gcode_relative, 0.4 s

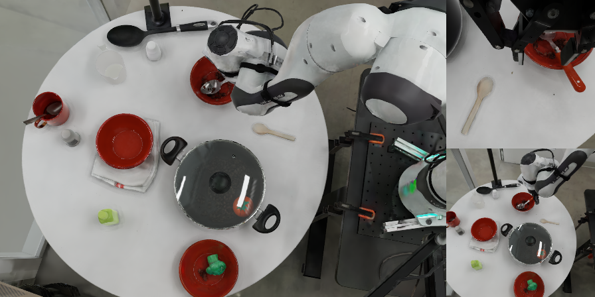R 505 -218 118, -20 -9 -98, 26 -97 4, 57. Camera 500 254 1437, 3 -21 -98, -98 -18 1

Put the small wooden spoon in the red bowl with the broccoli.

G91 G1 X-39.4 Y37.8 Z-18.0 A1.5 B-4.2 C-9.3 S55.9
